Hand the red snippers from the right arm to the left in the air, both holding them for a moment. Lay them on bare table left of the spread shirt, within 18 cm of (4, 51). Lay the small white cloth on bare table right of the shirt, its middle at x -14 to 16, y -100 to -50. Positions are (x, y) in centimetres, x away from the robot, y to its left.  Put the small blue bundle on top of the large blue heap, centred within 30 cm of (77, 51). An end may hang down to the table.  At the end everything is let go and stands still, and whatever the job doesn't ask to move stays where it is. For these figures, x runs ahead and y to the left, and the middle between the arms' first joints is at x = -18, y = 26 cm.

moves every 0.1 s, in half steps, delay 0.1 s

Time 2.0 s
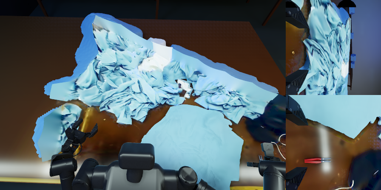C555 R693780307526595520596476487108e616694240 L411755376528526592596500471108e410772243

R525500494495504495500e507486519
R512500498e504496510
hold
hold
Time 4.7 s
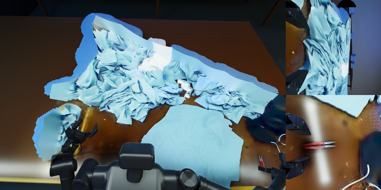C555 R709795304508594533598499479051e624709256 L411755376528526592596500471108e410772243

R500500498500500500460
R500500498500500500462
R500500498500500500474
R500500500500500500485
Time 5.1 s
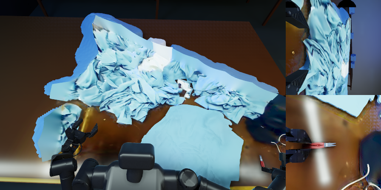C555 R709795304508594533598499479015e624709256 L411755376528526592596500471108e410772243

R500500500500500500485
R500500500500500500485
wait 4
R495496507504500501490e499498494
R484480527514500502490e494496477
R471454549527500502490e485492454
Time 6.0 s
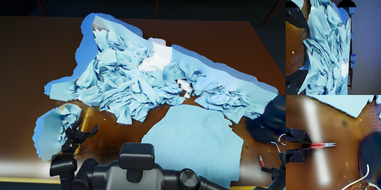C555 R707794306507593537598501479015e623708252 L411755376528526592596500471108e410772243

R459422563537502502490e478488435
R450394567543500501490e468486422
R443372564544498499490e461486417
R442364554542498496490e457484422
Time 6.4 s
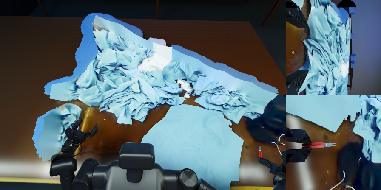C555 R698775319506579562598508480015e617706240 L411755376528526592596500471108e410772243

R442370541536498494490e457486430
R449392526525496494490e463488447
R466430513516498496490e477492467
R486470504e490496487
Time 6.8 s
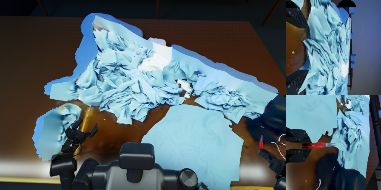C555 R688754326507565576598508483015e611704230 L411755376528526592596500471108e410772243

R496494501
hold
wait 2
R497500507498498500490e503498506
R482506529496492501490e510498515
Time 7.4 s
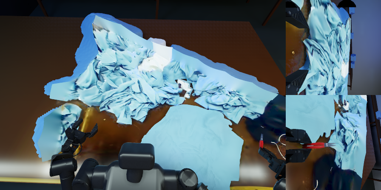C555 R687753326508565576598508483015e611704229 L411755376528526592596500471108e410772243

R461510563494484499490e521500529
R438518595492474499490e531502544
R418520620490466498490e538502559
R392524638487460496490e542504572
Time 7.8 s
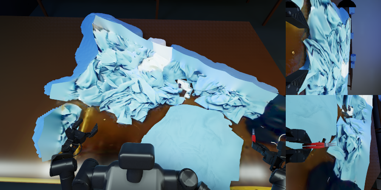C555 R679756338499569573600507495015e614704235 L411755376528526592596500471108e410772243

R368524650487454494490e544504586
R346526654487448492490e542504599
R325526651486444490490e538504612
R304524644486440488490e531504623
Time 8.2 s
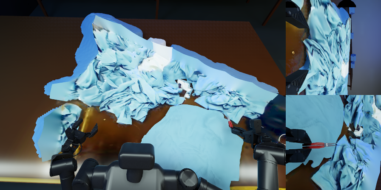C555 R649763370479577560595503530015e623705256 L411755376528526592596500471108e410772243

R286520633487438484490e523502632
R271518617491436481490e509502638
R260516598493436479490e498502642
R257514576496436476490e484502644
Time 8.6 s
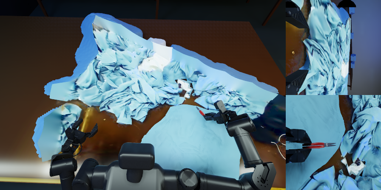C555 R606767393468585541574496567015e625705282 L411755376528526592596500471108e410772243

R250504557501434478490e470502644
R254502534503436477490e457502640
R257498514507438479490e444500634
R264494494509438480490e432500624
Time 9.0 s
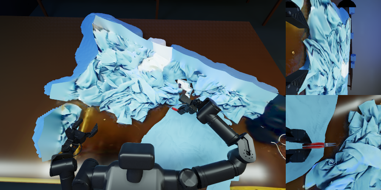C555 R558768402467590528537485592015e618706309 L411755376528526592596500471108e410772243

R276490478513442482490e425500615
R288486462516446483490e419498604
R304484450516448485490e415498590
R323482443517452489490e415498578
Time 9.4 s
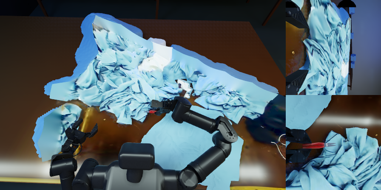C555 R516766396469591526498473596015e603706329 L411755376528526592596500471108e410772243

R344482437515458492490e421498563
R367482438513462494490e425498552
R388484443512468496490e435498540
R413488451510476498490e446498531
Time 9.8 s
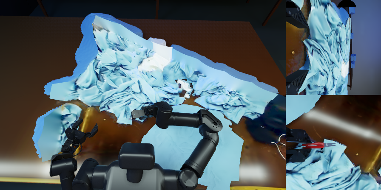C555 R490763384466591526473465589015e589705340 L411755376528526592596500471108e410772243

R437488461508482499490e461498520
R464492477506488499490e476498512
R482496491e489500506
R493498497
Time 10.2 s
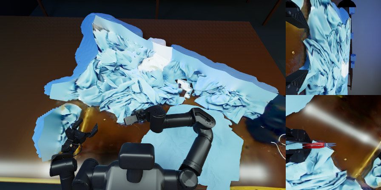C555 R481761379465590527465461585015e583705344 L411755376528526592596500471108e410772243

R497500496
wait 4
L511498504500504500500e495502507
L543492518503514504500e483506523
L584484533507526509500e467510546
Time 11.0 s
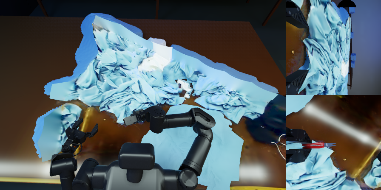C555 R481761379465590526465461585015e583705344 L414755377531526591594502467108e407773246

L626478539510540513500e454510566
L653478535509548517500e442506584
L665486523508552523500e438498595
L667500504508554527500e436490597
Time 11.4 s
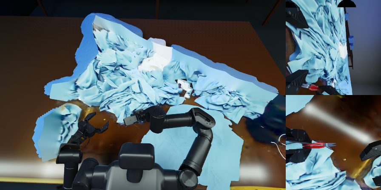C555 R481761379465590526465461585015e583705344 L441751383554527580579516441108e398773260

L656516488507554531500e440480594
L634532477504548536500e443472590
L607542471504542536500e450466579
L576546470501534532500e459466561
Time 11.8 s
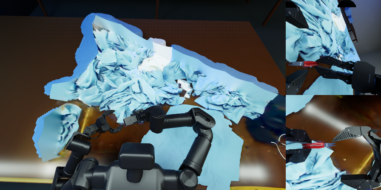C555 R481761379465590526465461585015e583705344 L468757380570540560549534420108e387769276

L549542474500524524500e469472545
L526528484500514514500e482482525
L511512492499506506500e494492511
hold
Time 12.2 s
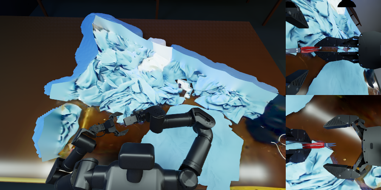C555 R481761379465590526465461585015e583705344 L474763376571548551536539415108e382764283

hold
hold
hold
L500500500500500500460
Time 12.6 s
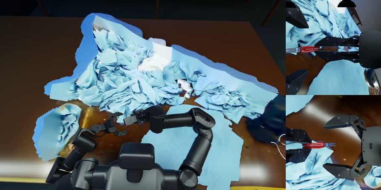C555 R481761379465590526465461585015e583705344 L474763376571548551535539415108e382764283

L500500500500500500460
L500500500500500500460
L500500500500500500460
L500500500500500500460
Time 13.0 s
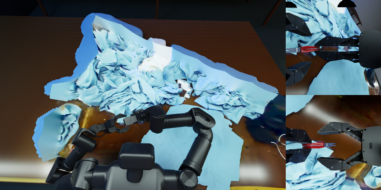C555 R481761379465590526465461585015e583705344 L474763376571548551535539415064e382764283

L500500500500500500460
L500500500500500500460
L500500500500500500462
L500500500500500500474
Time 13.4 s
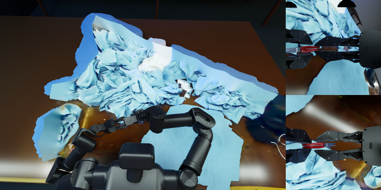C555 R481761379465590526465461585015e583705344 L474763376571548551535539415019e382764283

L498500502500500500482
L498500502500500500482
L500500500500500500482
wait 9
R500500500498500500540
R500498500498500500540
R500498502500500500540
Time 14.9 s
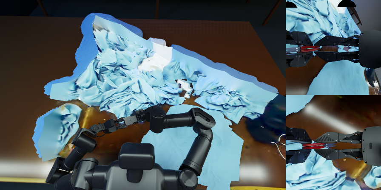C555 R481761378465590526464462585027e583705344 L474763376571548551535539415019e382764283

R501498504502502500540
R501498504502502500540
R498498500500500500540
R500498500500500500535
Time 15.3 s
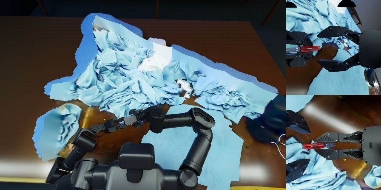C555 R481761379465590526465462585085e583705344 L474763376571548551535539415019e382764283

R500498500500500500522
R500500500500500500512
hold
hold
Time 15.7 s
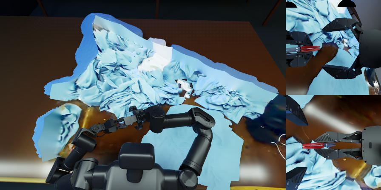C555 R481761379465590526465461585108e583705344 L474763376571548551535539415019e382764283

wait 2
L496504499e499500494
L487518494496500499490e495498481
L474536486490500498490e492494463
L458554478483498497490e487488445
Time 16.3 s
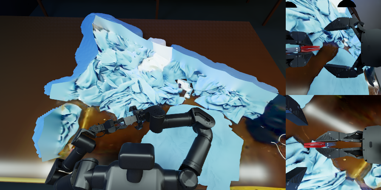C555 R481761379465590526465461585108e583705344 L472766375572549549535536414019e381763278

L444564468479496495490e485482431
L433572460477496495490e484472422
L424574451475496498490e481462418
L414574445475496498490e481452416
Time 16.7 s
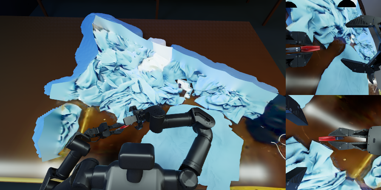C555 R481761379465590526465461585108e583705344 L461778366573553543537521410019e378758265

L412566439477496497490e481444418
L407558436478494499490e482436424
L411548435480494501490e482430434
L418536440482496503490e483430446
